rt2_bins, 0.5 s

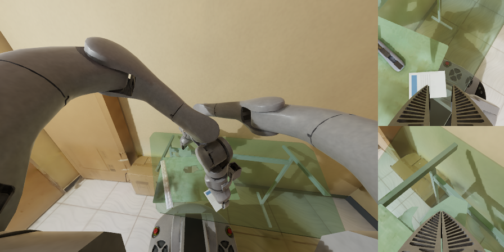R 513 70 36, 34 25 -91, 60 -80 0, 0. L 138 -117 63, 11 -21 -97, -90 -43 -1, 46. Base. Camera -119 24 602, 86 0 -51, 0 -100 0

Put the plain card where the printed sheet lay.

0 128 128 126 129 128 128 133 153 172 136 140 123 57 149 128 128 128
